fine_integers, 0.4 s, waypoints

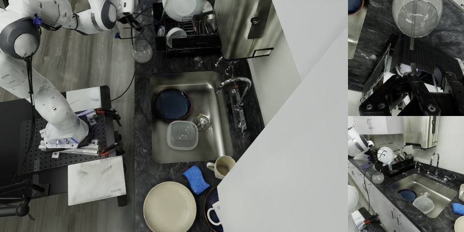R 426 392 213, 50 18 -85, -40 92 -4, 35. Camera 394 -605 1152, 10 44 -89, 98 -20 1
42647,39205,21319,-5400,25271,1061,3491

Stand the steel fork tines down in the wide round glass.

45893,43564,22680,-10539,24789,1992,3535
